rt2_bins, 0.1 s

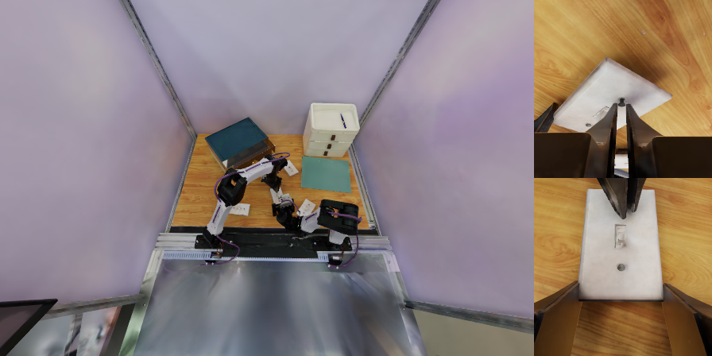R 213 -41 25, 91 26 -33, 28 -96 1, 69. L 292 -18 41, -2 0 -100, 80 -60 -1, 5. Camera -158 25 954, 50 1 -86, 2 -100 0

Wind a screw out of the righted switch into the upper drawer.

0 128 128 128 128 128 128 88 128 128 133 128 128 128 255
